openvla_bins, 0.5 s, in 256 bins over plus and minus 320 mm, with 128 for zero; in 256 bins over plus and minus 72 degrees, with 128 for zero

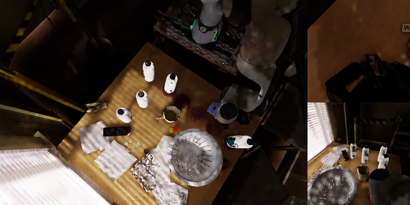R 415 98 989, 32 18 93, 14 96 -24, 18. Camera 1009, -1 -23 -97

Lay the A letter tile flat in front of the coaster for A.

127 126 121 129 128 128 97
